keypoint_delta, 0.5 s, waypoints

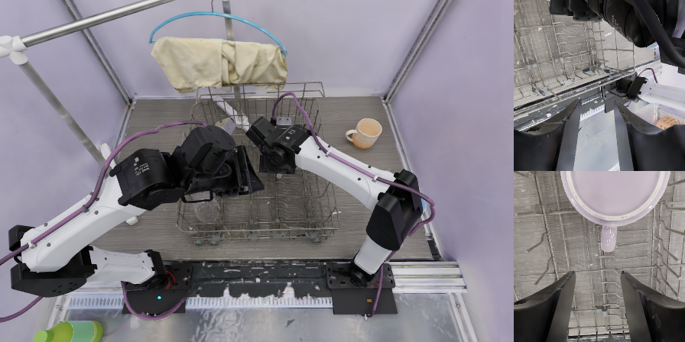R 52 696 408, 3 86 51, 100 0 -7, 50. L -18 531 266, 56 68 48, 81 -58 -12, 37. Camera 856, -1 87 50, 100 1 0

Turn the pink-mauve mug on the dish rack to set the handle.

R504529524517494513507492506 L500499500496501504503496503
